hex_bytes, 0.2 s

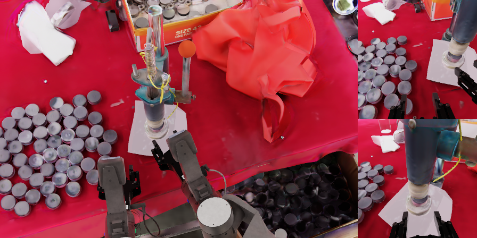R -28 1010 409, -41 41 82, 89 0 45, 45. L -131 995 328, -11 53 84, 99 0 13, 45. Camera 1072, 0 91 42, 100 0 0

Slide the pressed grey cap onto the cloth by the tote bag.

8067F77FD8017FB80B57B80080080080080080056C
